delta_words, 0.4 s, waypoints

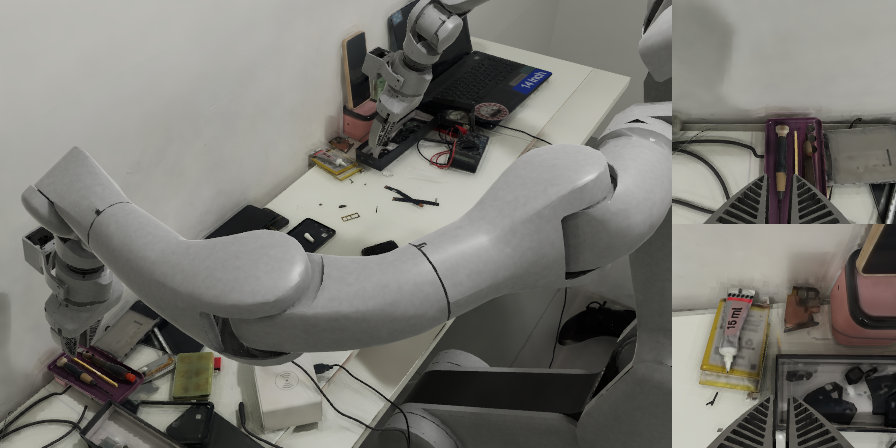R 81 854 1332, -27 93 26, 64 -3 77, 9. L -393 816 720, -31 93 21, 56 0 83, 17. Camera 926, -1 63 78, 100 1 0

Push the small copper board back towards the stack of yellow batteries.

R left 31 up 7 away 36 tipaway 7 cw 1 tipright 1 close 9 L right 0 tipaway 0 open 1
